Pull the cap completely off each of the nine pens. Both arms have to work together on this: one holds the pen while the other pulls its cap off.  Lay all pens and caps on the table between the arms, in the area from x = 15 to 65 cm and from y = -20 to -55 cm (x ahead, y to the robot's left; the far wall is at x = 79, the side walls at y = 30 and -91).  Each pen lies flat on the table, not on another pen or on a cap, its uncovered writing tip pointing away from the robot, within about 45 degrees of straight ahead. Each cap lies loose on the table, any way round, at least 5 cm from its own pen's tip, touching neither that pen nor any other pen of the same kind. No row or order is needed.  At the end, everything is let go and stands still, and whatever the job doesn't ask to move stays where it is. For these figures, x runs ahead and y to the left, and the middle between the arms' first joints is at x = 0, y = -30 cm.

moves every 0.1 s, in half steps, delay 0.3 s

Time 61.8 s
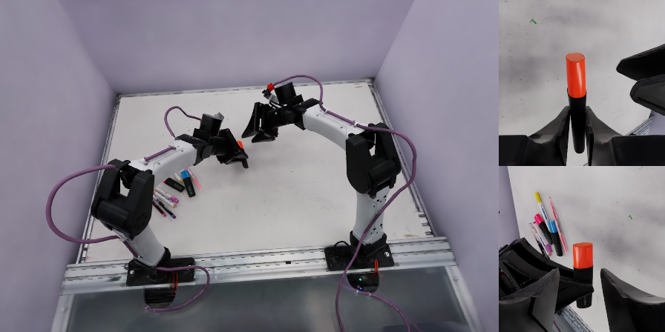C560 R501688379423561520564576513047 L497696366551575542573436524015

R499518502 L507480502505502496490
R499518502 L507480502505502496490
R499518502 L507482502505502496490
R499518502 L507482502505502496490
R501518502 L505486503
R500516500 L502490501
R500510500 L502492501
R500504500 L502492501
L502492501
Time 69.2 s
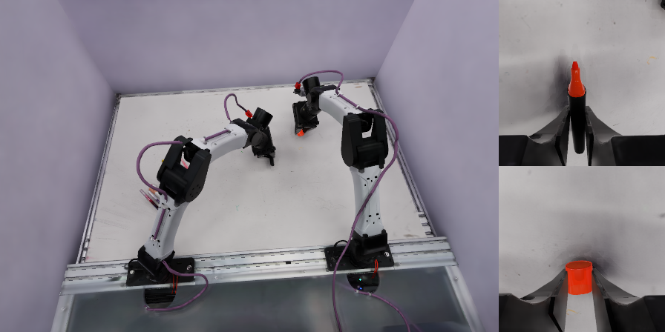C560 R552718407477592530596518520025 L522715379534588534591460512015

R516510498 L488528493496500509490
R515512496 L487528491496500509490
R515512496 L487528491496500509490
R515510496 L488528493496500509490
R515512496 L488526493496500509490
R515512496 L490524494496500509490
R515512496 L488524495496500509490
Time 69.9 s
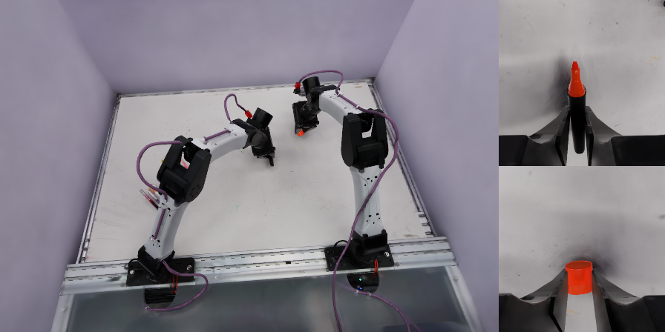C560 R552718408477592531596518520025 L522716379534588534591460512015

R515510496 L490524494496500509490
R515512496 L490524494496500509490
R515510496 L490524494496500507490
R515510496 L490524494496502507490
R515510494 L490524493496502507490
R513512494 L490524493496502507490
R515512494 L490530493496500507490
R515510494 L490536493496502507490
R513512494 L490542493496500507490
R513512494 L490542494496502507490
R513510494 L490538494496502509490
R513512494 L490534494496502507490
R515510494 L490530493496500507490
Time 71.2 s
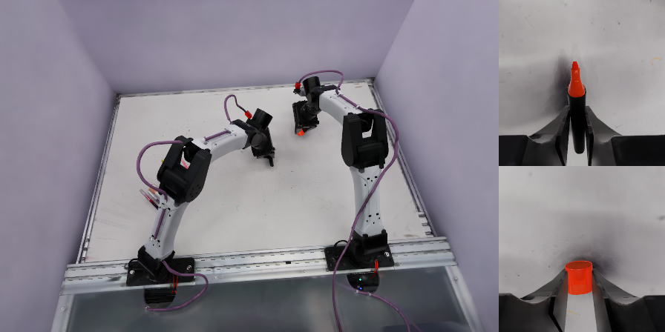C560 R552718408476592531596518521025 L522717379534588534591460512015

R515512494 L490530493496500507490
R515510494 L490532493496500507490
R513510494 L490530493496500509490
R515512494 L488530493494500510490
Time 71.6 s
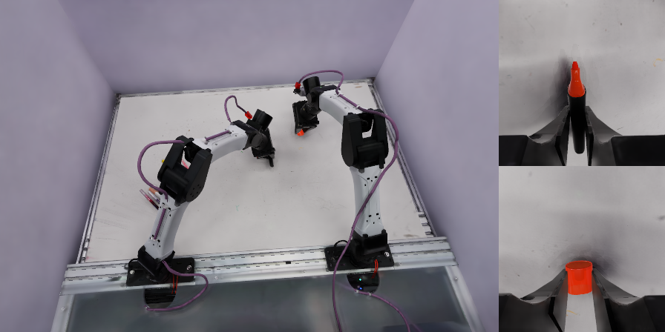C560 R552718408476592531596518521025 L522717379534588534591460512015

R515512494 L487530491494500510490
R513510494 L487530491494500510490
R513510494 L489530491494500510490
R513512494 L487530491494500510490
R515512494 L487530491494500510490
R515512494 L487530491494500510490
R515510494 L487530491494500510490
R515512494 L487530491494500510490
R515512494 L488530493494500510490
R515512494 L488530493494500508490
R512504497 L492512494494500508490
R508496498 L495496495494500508490
R508492498497500497517 L495492495496500507520
R508488498497500497517 L495490495496500507520
R508468498497500497516 L495470495497502505518
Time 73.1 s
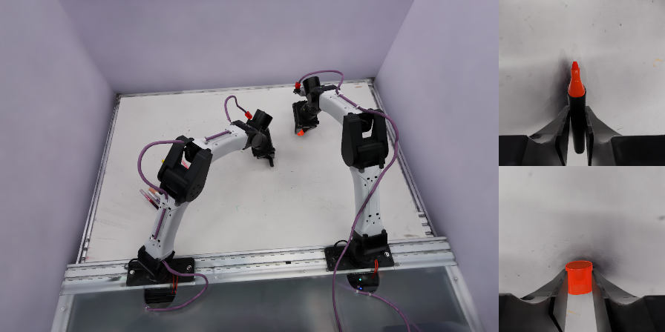C560 R552718408476592531596518521025 L522717379534588534591461512015

R509450495 L488456495496500507500
R510422497 L491428498
R506400500 L497400505
R493390490496500509505 L478398502501494502495
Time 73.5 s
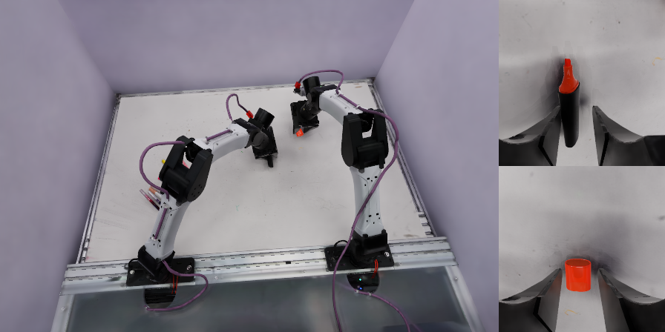C560 R552718408476592530596518521041 L522717378531589532592463513033

R482392474493500519505 L453404496497488505495
R466402453489500528500 L426422488494484508500
R449398446491502534500 L412418489496478507500
R434386444495502541500 L401418496499474504500
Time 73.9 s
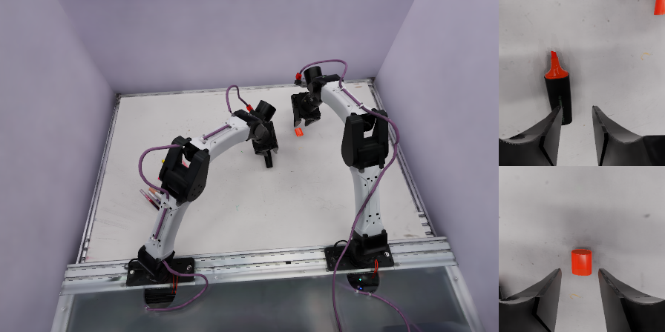C560 R551708409476592531596518521044 L521710378529591530593466514031

R427382441495504543500 L394428492498472507500
R421392435494502545500 L395444488496472507500
R412404431492500544500 L398456485496474507500
R406414431492500546500 L399464481494474508500
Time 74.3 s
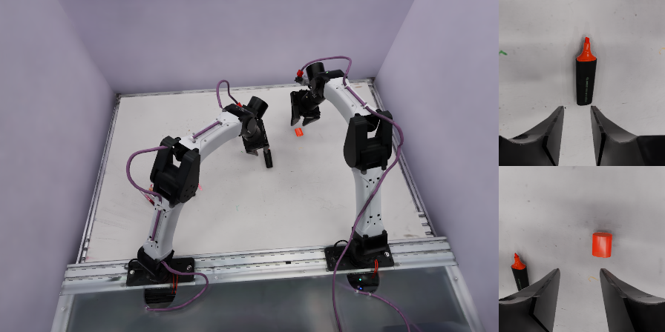C560 R547701405465590527593530519045 L510704376521594528594472521029

R402412438494500545500 L398462483496472509500
R403410442496500547500 L399460487498472509500
R402408446497500549500 L398460485500472508500
R402412446497500549500 L400464482500472508500
